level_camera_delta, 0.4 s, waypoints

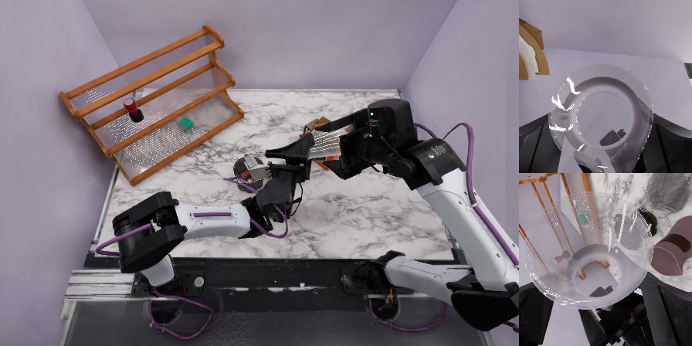R 169 555 393, -33 67 66, 28 74 -61, 89. L 122 574 402, 22 -9 97, -21 -98 -4, 69. Camera 852, 0 87 49, 100 0 0

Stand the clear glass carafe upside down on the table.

R493510512500498501501 L500500500500500500459
